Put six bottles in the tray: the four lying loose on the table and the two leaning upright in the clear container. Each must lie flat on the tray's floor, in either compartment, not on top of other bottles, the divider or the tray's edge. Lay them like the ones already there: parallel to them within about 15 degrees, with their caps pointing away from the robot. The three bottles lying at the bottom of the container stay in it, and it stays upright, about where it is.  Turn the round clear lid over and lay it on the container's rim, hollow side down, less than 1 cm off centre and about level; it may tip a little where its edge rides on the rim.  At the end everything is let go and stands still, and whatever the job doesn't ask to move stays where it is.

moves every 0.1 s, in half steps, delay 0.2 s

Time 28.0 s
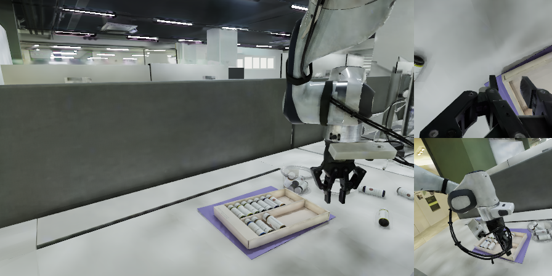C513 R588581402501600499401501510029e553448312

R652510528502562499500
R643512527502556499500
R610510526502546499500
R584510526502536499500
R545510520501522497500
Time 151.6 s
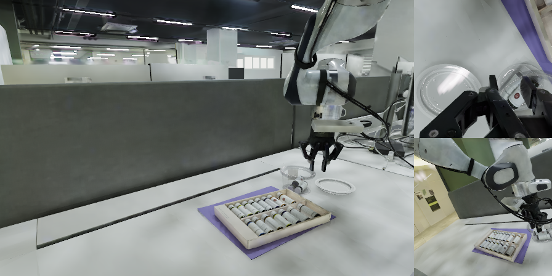C513 R594574443498600502402498517029e577446343

R631536554496582495500
R599542546496564495500
R572544537494550496500
R537534526494532496500
R514522518494518496500
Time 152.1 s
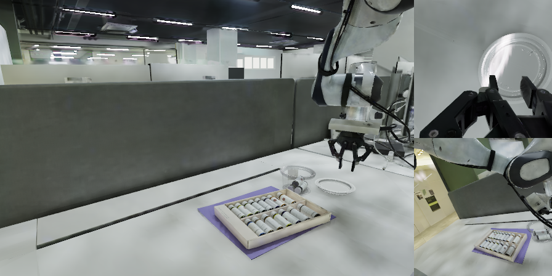C513 R621577450498600502422497563029e583452353

R498512512496510495500
R492506508497508497500
R495504504497506497500
R496502502497506497500
R498502501497504497500
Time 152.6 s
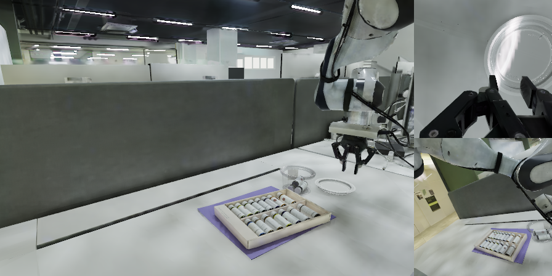C513 R625580453499600502428498570029e585457356

hold
hold
hold
hold
hold
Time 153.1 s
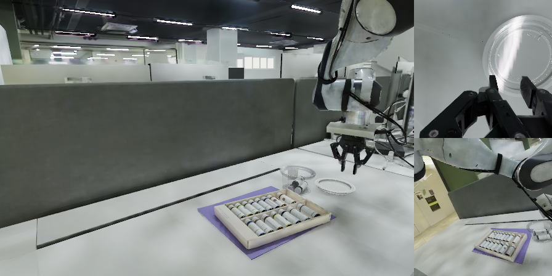C513 R624581453500600500430500571029e584459356

hold
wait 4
R503520486
R504540472
R506566463
R509584459
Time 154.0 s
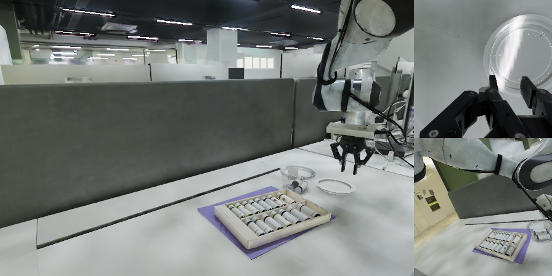C513 R625581453500600500431500572029e583460356

R510584472503496497500
R510574487503494497500
R510548498504494498500
R508526508506494500500
R506510515506496500500
